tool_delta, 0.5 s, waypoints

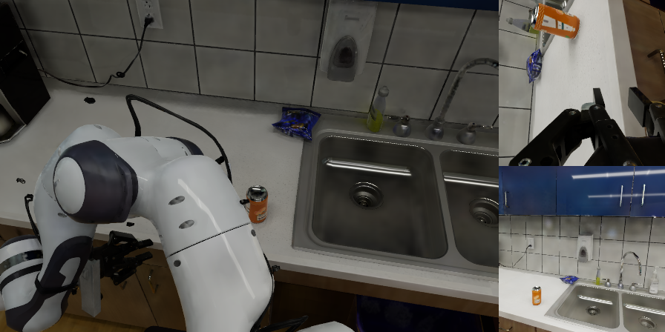R -252 878 525, 79 34 50, -9 88 -46, 30. Camera 1115, 0 74 67, 100 0 0

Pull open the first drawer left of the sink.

R485581520502505499499
